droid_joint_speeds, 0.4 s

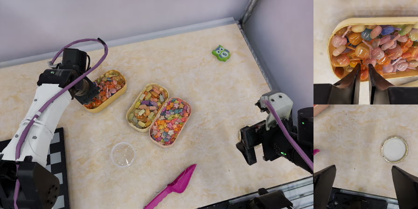R joints 0 47 57 -61 -6 -8, 203 -292 199, 62 11 -78, 18 -98 0, 86. L joints -18 135 121 -56 -9 -48, 501 146 59, 37 4 -93, 49 -86 16, 11. Camera 152 0 740, 36 -10 -93, -24 -97 1

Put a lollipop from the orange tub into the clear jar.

[0.00, 0.00, 0.00, 0.00, 0.00, 0.00, 0.00, 0.00, 0.00, -0.01, 0.01, 0.00, 0.00, 0.88]
